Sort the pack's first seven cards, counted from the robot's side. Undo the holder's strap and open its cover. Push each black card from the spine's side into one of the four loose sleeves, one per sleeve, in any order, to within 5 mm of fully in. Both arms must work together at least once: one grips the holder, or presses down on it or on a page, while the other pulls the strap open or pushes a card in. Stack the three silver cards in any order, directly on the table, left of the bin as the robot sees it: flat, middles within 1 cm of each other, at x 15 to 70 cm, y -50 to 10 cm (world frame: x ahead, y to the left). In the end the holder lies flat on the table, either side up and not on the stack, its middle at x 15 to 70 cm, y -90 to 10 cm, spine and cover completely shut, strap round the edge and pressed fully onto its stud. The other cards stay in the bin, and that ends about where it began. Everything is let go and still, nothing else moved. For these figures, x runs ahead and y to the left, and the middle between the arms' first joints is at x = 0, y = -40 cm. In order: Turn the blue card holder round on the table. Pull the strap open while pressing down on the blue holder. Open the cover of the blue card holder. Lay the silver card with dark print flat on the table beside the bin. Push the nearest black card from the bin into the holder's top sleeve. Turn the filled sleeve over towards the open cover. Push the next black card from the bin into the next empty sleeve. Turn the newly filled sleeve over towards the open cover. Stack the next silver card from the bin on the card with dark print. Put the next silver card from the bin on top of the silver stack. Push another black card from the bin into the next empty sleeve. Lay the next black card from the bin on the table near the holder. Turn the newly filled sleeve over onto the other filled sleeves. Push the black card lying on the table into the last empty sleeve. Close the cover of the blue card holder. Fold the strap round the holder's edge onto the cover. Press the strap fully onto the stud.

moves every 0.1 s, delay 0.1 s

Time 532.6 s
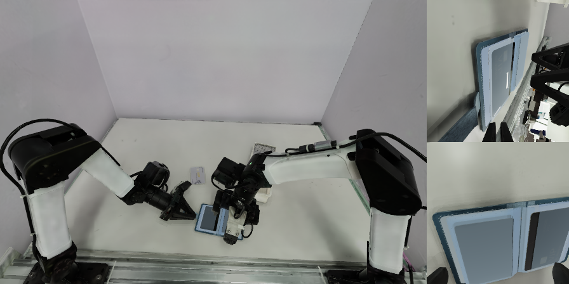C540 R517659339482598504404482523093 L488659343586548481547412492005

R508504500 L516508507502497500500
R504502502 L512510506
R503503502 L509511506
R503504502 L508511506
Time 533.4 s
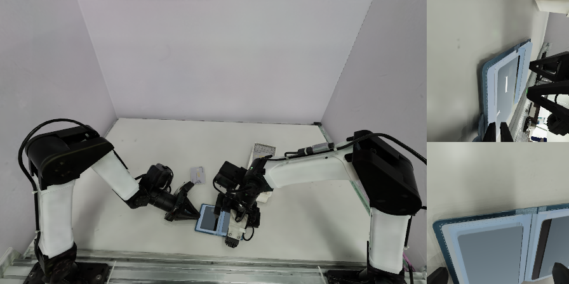C540 R517661340480598505405479523093 L490662344587547483546412492005

R501507501 L506507502
R499508501 L506507502
R497508502 L506507502
R497507503 L505507502
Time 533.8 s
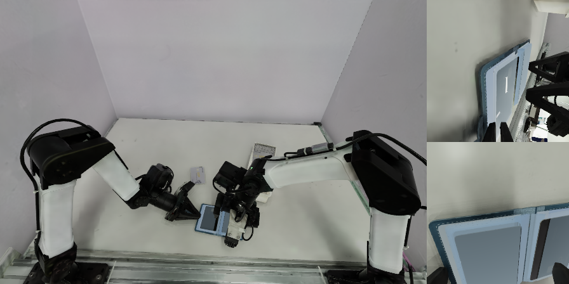C540 R517662340481598505405480523093 L491662345587546483546411491005

R497503504 L502506501
R497503503 L500506501
R497503503 L500506501
R497503503 L499506500
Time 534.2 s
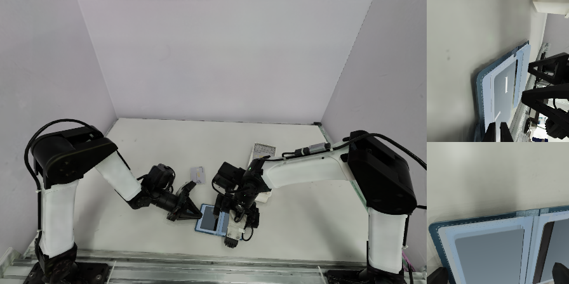C540 R517662340481598504405481523093 L492662345587546483545411491005

R497503504 L498505500
R497503503 L498505499
R497503503 L498505499
R497503502 L498504499
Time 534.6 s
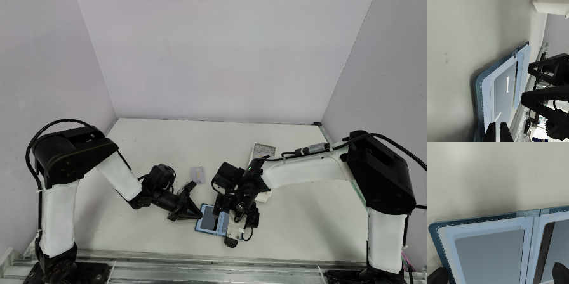C540 R517662340482598504405481523093 L493662345587546483545411491005

R497502502 L498504499
R497503502 L498506499
R497502502 L498508499
R496500502 L498508499
R496497502 L498508499
R496494502 L497507499499500503500
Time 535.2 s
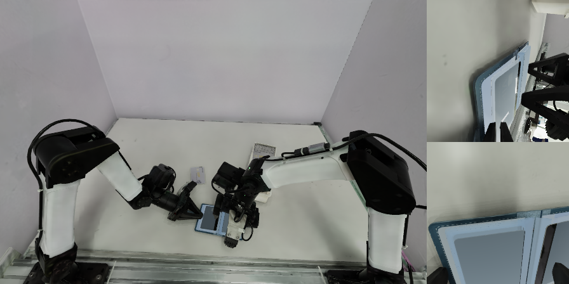C540 R516662340482598504404481523093 L493662345587545483544411490005

R496490503501500503500 L497507499498499503500
R496485503502500507500 L497507499498499503500
R497480502503500511500 L497507499498499503500
R496475502504500515491 L497507499498499503500
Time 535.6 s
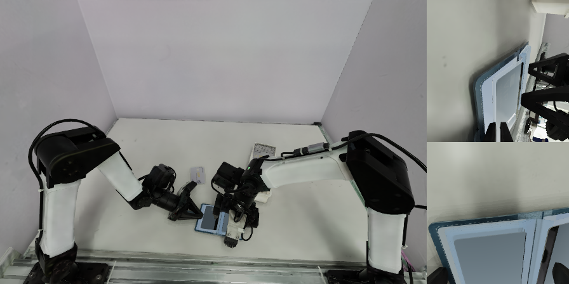C540 R516662340482598504404481523093 L493663345587545483544411490005

R495472502504500518491 L497507499498499503500
R494471502504500519494 L496507499498499503500
R496477501503500515500 L496507499498499503500
R501483499502500512487 L496507498498499503500
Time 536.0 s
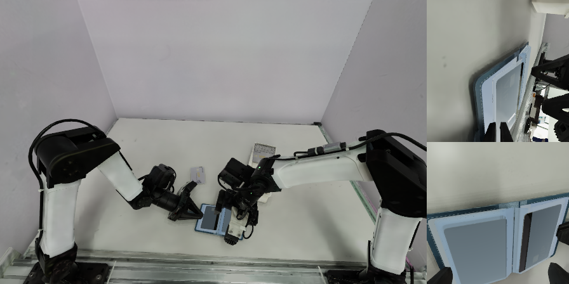C540 R514656341467594509409466522085 L493663345587545483544411490005

R503486498502499512487 L496507498498499503500
R504484498502500513491 L496507499499499503500
R503483498502500512500 L496507499499499503500
R501484499502499509500 L496507499498499503500
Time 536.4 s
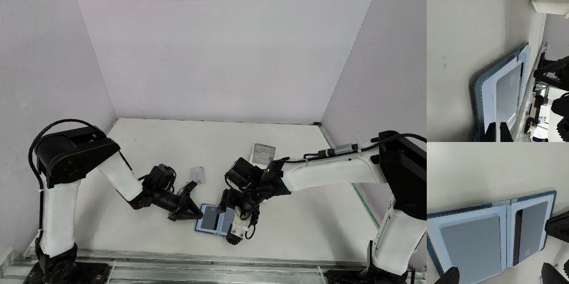C540 R515654341459591510412458522073 L493663345587545483544411490005

R501488499501499507500 L496507499498499503500
R504493498500500504500 L496507498498499503500
R507494497 L496507499498499503500
R507494497 L496507499499499503500
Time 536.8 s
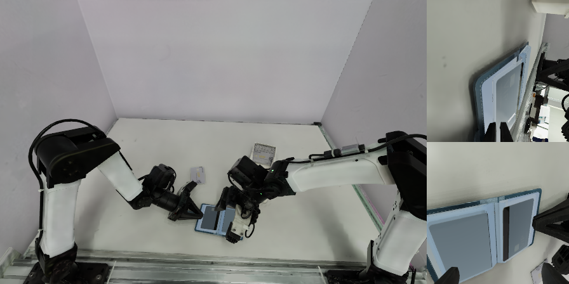C540 R513653341455589511414454521073 L493663345587545483544411490005

R506494498 L496507498498499503500
R503495499 L496507499498499503500
R502499499 L496507499498499503500
R501502499 L496507499498499503500
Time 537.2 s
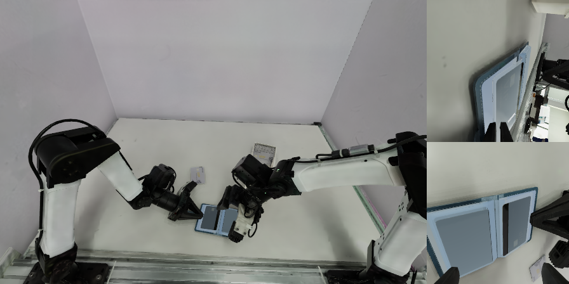C540 R514650341453588511415452521073 L493663345587545483544411490005

R501502499 L496507498498499503500
L496507498499499503500
L496507499499499503500
R503504500499499494507 L496507498498499503500
R506507499497499489507 L496507498498499503500
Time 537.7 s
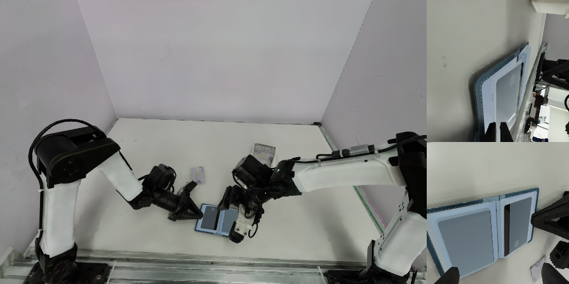C540 R515651340453588511415452521074 L493663345587545483544411490005

R508509499496500484513 L496507499498499503500
R508510500496500481509 L496507499498499503500
R509515500496500480509 L496507498499499503500
R512520498497500480500 L496507499499499503500
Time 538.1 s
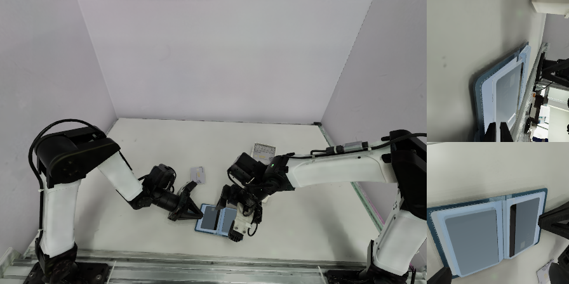C540 R516653341465594507409465523089 L493663345587545483544411490005

R513522498497500481506 L496507499498499503500
R512521497498499483500 L496507498498499503500
R508515497499499486500 L496507499498499503500
R504512497500499490500 L496507499498499503500
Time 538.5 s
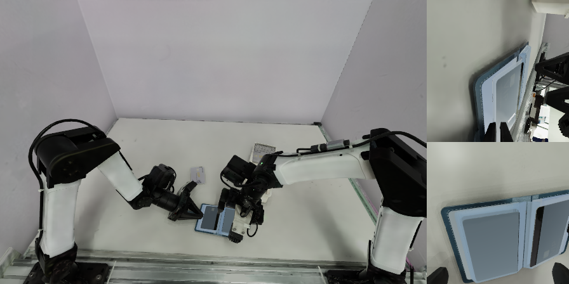C540 R519658341476597504406476525093 L493663345587545483544411490005

R501510498500498492500 L496507499499499503500
R500510498500499493500 L496507498498499503500
R499511499500499494500 L496507498498499503500
R499510499501499494500 L496507499498499503500
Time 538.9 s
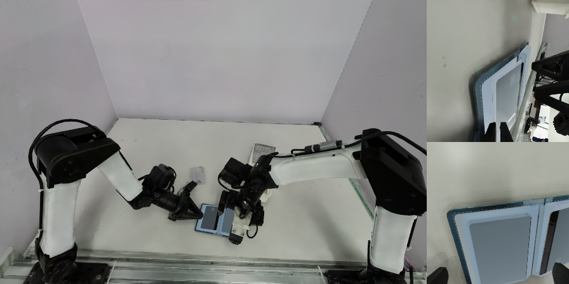C540 R520660341480598503405480525093 L493663345587545483544411490005

R498510499501498495500 L496507499499499503500
R497509499501498496500 L496507499498499503500
R496509499501498496500 L496507498498499503500
R496507499501499497500 L496507499498499503500
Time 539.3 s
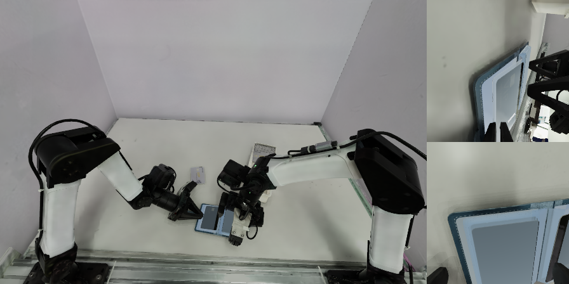C540 R520661340482598503405482525093 L493663345587545483544411490005

R495506499501499497500 L496507499499499503500
R495505500502499497500 L496507499499499503500
R495505500502498497500 L496507499498499503500
R495504500502498497500 L496507498498499503500
R495504500501499498500 L496507498498499503500
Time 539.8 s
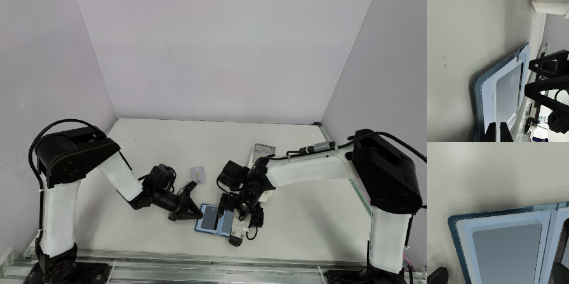C540 R519662340482598503405482525093 L493663345587545483544411490005

R496503500 L496507498498499503500
L496507498499499503500
L496507499498499503500
L496507499498499503500
